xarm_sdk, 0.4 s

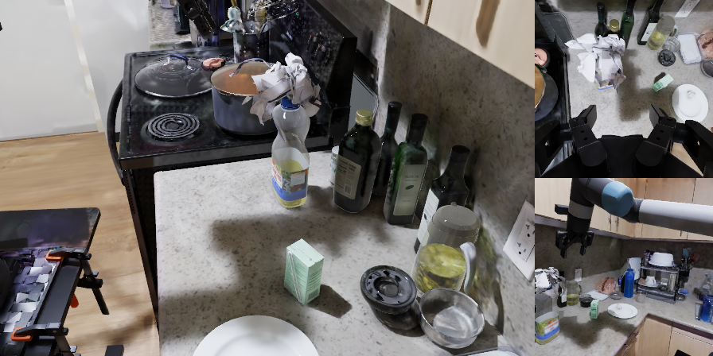R 540 157 440, 45 -15 -88, -3 -99 15, 70. Camera 578 -691 719, 7 80 -60, 100 -9 0
arm.set_servo_cartesian([540.2, 157.1, 440.5, 170.1, -26.7, 2.6])
arm.set_gripper_position(696)

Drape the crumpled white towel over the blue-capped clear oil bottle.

arm.set_servo_cartesian([534.2, 157.4, 440.5, 170.0, -26.5, 2.7])
arm.set_gripper_position(698)
